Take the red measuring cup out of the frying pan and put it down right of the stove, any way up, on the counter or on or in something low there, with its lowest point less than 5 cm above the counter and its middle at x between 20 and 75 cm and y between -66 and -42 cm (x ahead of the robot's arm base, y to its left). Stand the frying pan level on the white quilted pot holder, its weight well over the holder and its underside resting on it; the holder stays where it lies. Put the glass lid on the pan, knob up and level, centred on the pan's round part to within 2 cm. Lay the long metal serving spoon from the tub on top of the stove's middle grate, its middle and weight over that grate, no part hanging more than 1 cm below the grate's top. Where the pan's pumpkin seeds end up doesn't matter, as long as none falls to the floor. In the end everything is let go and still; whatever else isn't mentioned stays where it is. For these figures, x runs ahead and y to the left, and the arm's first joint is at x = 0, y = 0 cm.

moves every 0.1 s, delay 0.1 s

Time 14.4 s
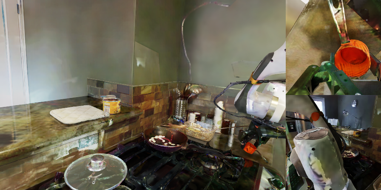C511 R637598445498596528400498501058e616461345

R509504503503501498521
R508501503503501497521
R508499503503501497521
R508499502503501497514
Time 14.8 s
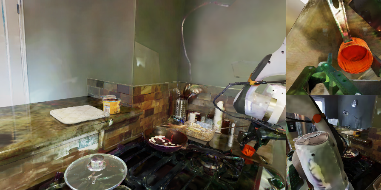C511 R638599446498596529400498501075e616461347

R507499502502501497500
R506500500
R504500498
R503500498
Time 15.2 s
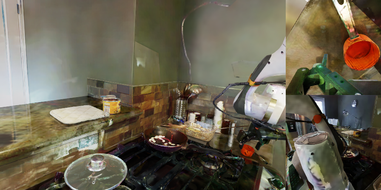C511 R639599447500595531400500502080e616462347

R502500497
R501500497
R500500497
R499500498
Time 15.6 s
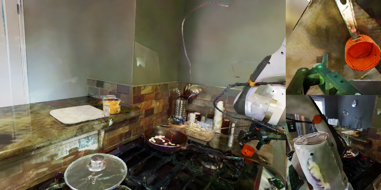C511 R640599447501595531400501502080e616462347

R498499499
R498499499
R498499499
R499499499
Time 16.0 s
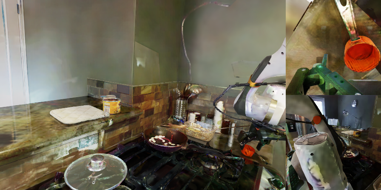C511 R640599446501595530400501502080e616462347

R499498500
hold
hold
hold
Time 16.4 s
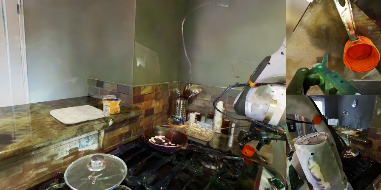C511 R640599446501595530400501502080e615462347

hold
hold
hold
hold
hold
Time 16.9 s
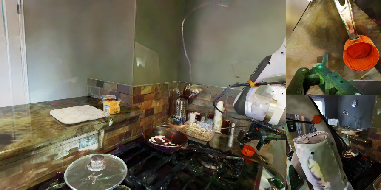C511 R640599447501595531400501502080e616461346

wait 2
R498487496
R495473493
R491452489
R486435484
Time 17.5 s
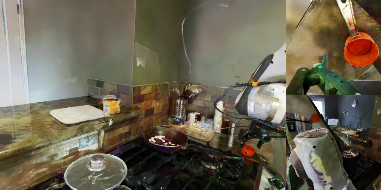C511 R640594446504595531400503502080e617459341

R482425481499499503500
R481420480499498504500
R478430490494492503500
R476441502490486502500
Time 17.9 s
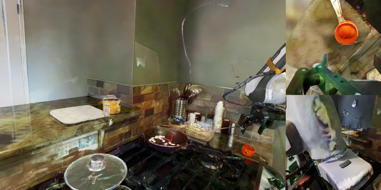C511 R635572443501596529400501499080e623454325

R476461517486481500495
R477478531485478498495
R479494540484476496493
R481505546483476495500
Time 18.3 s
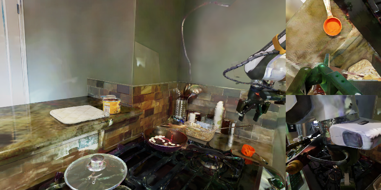C511 R627560444496598517402499481074e623454323

R482511549483475494493
R481513552483475493500
R480513552484475493493
R478512552484475493500
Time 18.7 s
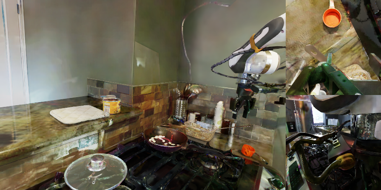C511 R623561454501600501409501460066e615458339

R476512552485474493492
R476512552485474492500
R477513551485474492493
R480514549486476491500
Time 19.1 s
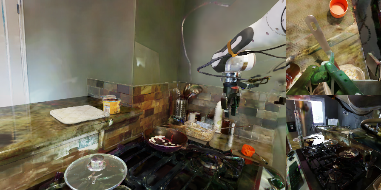C511 R617562465511599489420502439058e607467355

R487513540489481493500
R489513536491483494500
R491512531492485495500
R490510528492486495500
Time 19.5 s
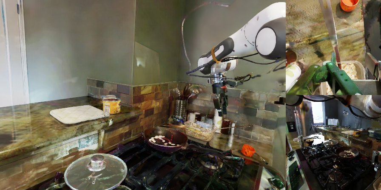C511 R614564473521596483431503428054e602477366

R490509526493487496500
R490510523494489497500
R491511520495490498494
R492512518495491499494
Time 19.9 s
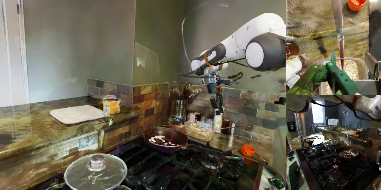C511 R612563477528594481437503422053e600484371

R492511517495491499500
R491511517495490499500
R492511515495492500500
R493512512496493500500
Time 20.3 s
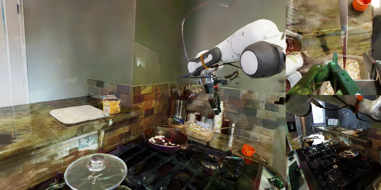C511 R611563480532593481442503419048e599489375

R494512510496495501500
R495512507497496502500
R495511506497496502500
R495511505497496503500
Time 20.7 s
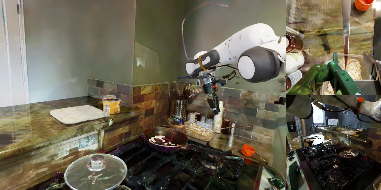C511 R611564481533592480443503418048e599492377

R495509506498497502500
R495505506499498502500
R495500505
R495497503
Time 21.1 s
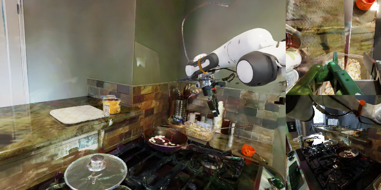C511 R611567482532592479445500416048e599494378

R496496501
R497498500
hold
hold
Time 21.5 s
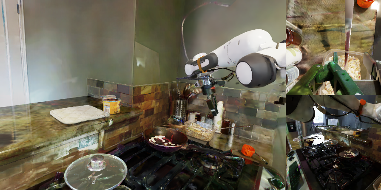C511 R609566483531593479445500416048e600495379

R501501498
R501501498
R501501498
R500501498
R500501498
R500501498
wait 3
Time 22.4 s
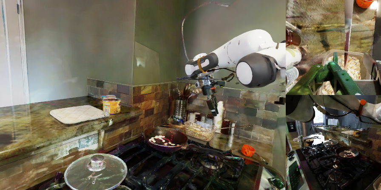C511 R610567483531593479445499416048e600495379

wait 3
R503512496
R507526492501499500500
R511538488
R514543484
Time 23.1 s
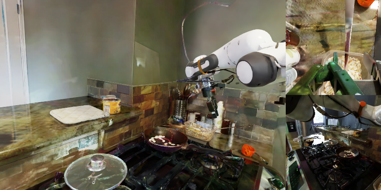C511 R611573482531593479446499416048e599494378

R515544482500499499500
R512528486
R511522488
R510519491
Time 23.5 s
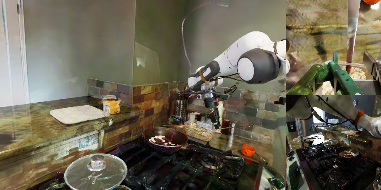C511 R614586478530593478446498416048e599492377

R508511494
R507505496
R505499499502499498500
R504496500502498498500
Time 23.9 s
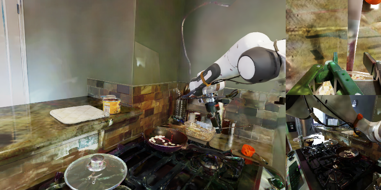C511 R615590476530593478446498416048e599491376

R503495501502498498460
R503496501502499498460
R502497501501499499460
R502499500501500499466
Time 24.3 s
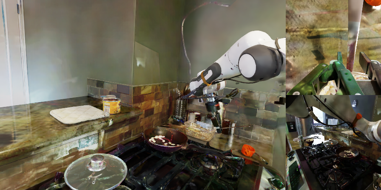C511 R616588476531593479447499415025e599490376

R501500500500500499475
R500501500500500500485
R500501500500501500488
R500501500500501500488
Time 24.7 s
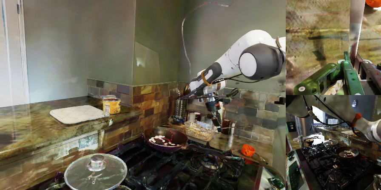C511 R616588476532593480447500415013e599490375

R500501500500501500488
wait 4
R499490501
R498478500
R496459500
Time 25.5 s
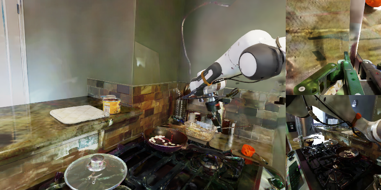C511 R616588476532593480447500415013e599489375

R495442499
R494441500
R494447500
R495466500
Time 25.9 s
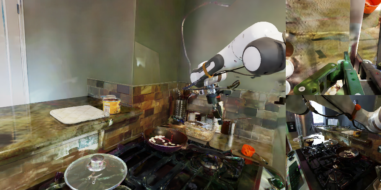C511 R615573476531593481446501416013e600485372

R497482500
R498493501
R499497501
R499497502
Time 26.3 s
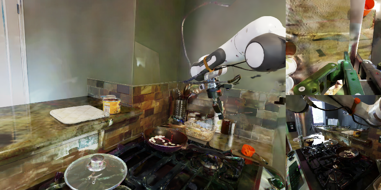C511 R614569475531593480446500416013e601484371

R500498504
R500499504
R501501504
R501501503
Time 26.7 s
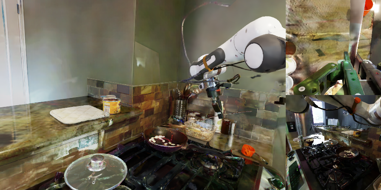C511 R614568476532593480446500416013e600485372

R502501501
R502500500
R502499500
hold
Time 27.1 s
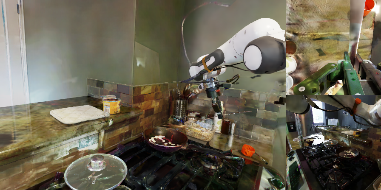C511 R614569476532592480447500415013e600485372

hold
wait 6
R490499489501501502490
R480499479502501503490
R470498468503502505490
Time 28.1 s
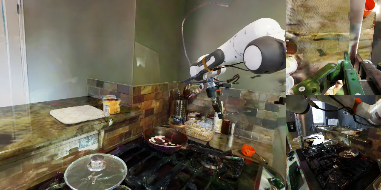C511 R614568476532592479447499415013e600484371

R463497460505503507490
R461496455506504508490
R470497462505504507490
R471498460505504507490
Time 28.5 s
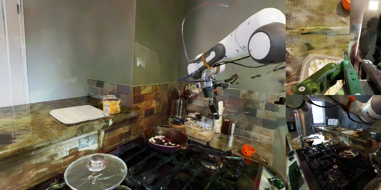C511 R604567468528594482447499415013e599477364

R470499459506504507490
R466501456506504508490
R472501463505504506490
R471499461505504507490
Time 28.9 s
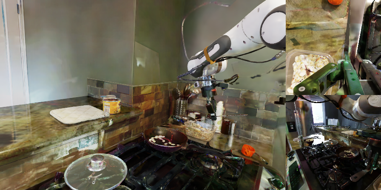C511 R596567459523596484446499416013e600470356

R470499460506505507490
R466499457506505508490
R473499463506504506490
R472499462506504506490
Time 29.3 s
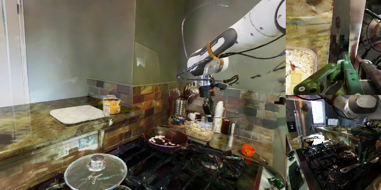C511 R588566451519597486444499417013e602464348

R471499460506504506490
R468500457506505507490
R474500464505504506490
R473500462505504506490
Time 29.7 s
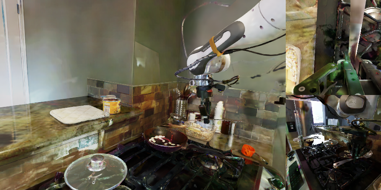C511 R580565442514598489443499418013e604460341

R472500461505504506490
R468501457505504506490
R474501464504504505490
R473500462504504505490
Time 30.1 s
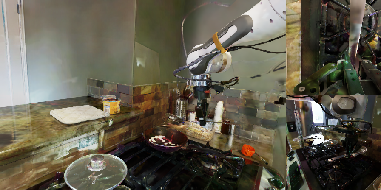C511 R572565433511599491442499418013e607457335

R473501461505504505490
R469501458505504506490
R476501465504504505490
R475501463504504505490
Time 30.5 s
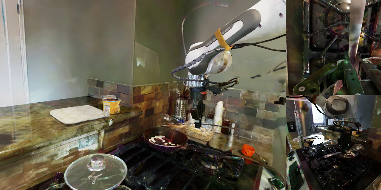C511 R564565425508599494442500419013e609456329

R474502462504504504490
R470503458504504504490
R476503465503504504490
R475502464503504504490
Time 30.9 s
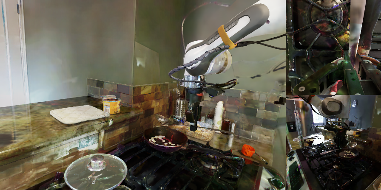C511 R556566416507600495441500419013e610454325

R475502463503504504490
R471503459503504504490
R478503466503503503490
R477503464503503503490
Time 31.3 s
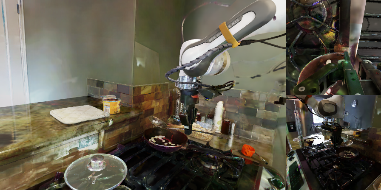C511 R548566407505600496440500420013e611454322

R476503463503504504490
R472503460503504504490
R479503467503504504490
R478503466503504503490
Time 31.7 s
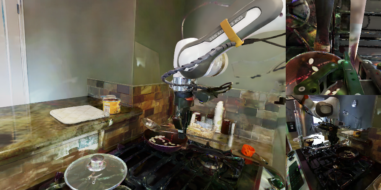C511 R540567398504600497440500420013e611453319

R477504464502504503490
R473505460502504504490
R479505467502503504490
R480512468503503503490
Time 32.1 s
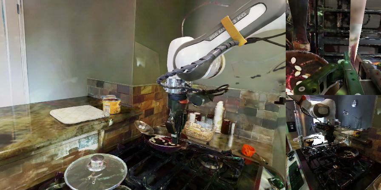C511 R532568390503600498439500421013e611453317

R481519469503504503490
R480525467502504503490
R485532474502504503490
R490535482501503502490
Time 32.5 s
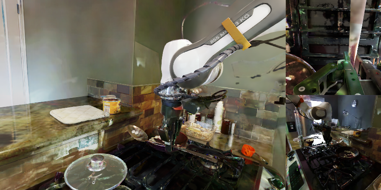C511 R526573382502600499439501421013e610453317

R496535490501503502490
R498531494501503502490
R498526495501503502490
R498518495501503502490
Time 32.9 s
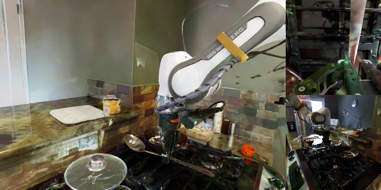C511 R526581381501600499439500421013e606454319

R499515495501503502490
R499513495501503502490
R499513494501503502490
R499514494501503501490
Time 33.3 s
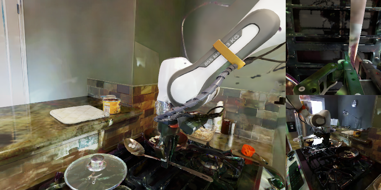C511 R525584381501600499439500421013e604455321

R500514494501503501490
R499513495501503501490
R499510495501503502532
R499507495501503502532
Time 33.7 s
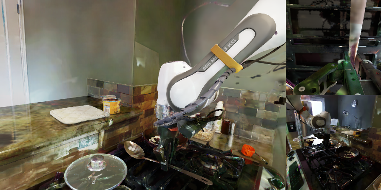C511 R525587381502600499438500421014e603455322

R500505494501503502530
R501504494501503501521
R501504494501503501511
R501504494501503501500
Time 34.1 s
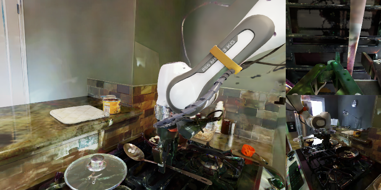C511 R525587381501600499438500422045e603455322

R501504494
R501503495
R501501497
R501499498
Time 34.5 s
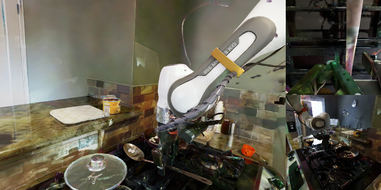C511 R525589379501600500436500423044e603455322

R501498500
R501497500
R501497500
R501498500
hold
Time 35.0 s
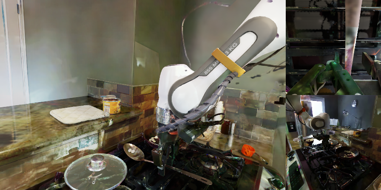C511 R525588379500600500436500423044e603455322

hold
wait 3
R500487500
R500473500
R501459507503494497500
